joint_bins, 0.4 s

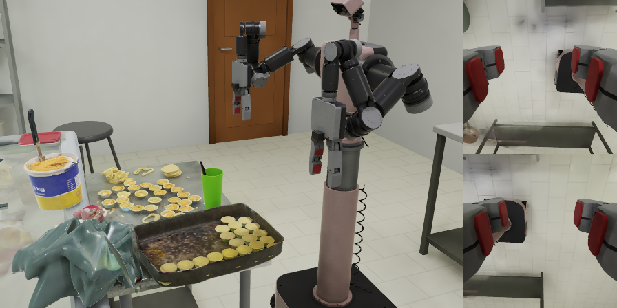R joints -33 74 -116 117 72 -146 -112, 339 -409 207, 0 2 -100, 3 -100 -2, 105. L joints -148 -72 117 -116 -72 148 -72, 339 435 215, 1 3 -100, 1 -100 -3, 105. Torso joints 177. Base. Camera 1094 1761 845, -29 -89 -34, -95 31 0

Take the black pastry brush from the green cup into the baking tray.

128 128 128 128 128 128 128 255 128 128 128 128 128 128 128 255 128 143 123 128
